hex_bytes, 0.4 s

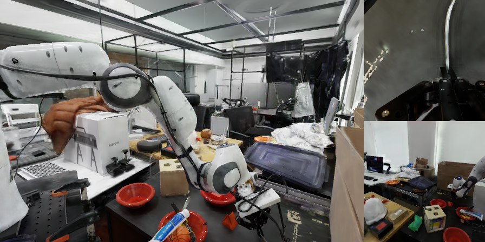R 278 524 541, 37 92 -14, -93 36 -11, 4. Camera 551, 0 20 98, 100 1 0

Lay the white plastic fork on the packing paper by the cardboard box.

8078017F780A7FD805932
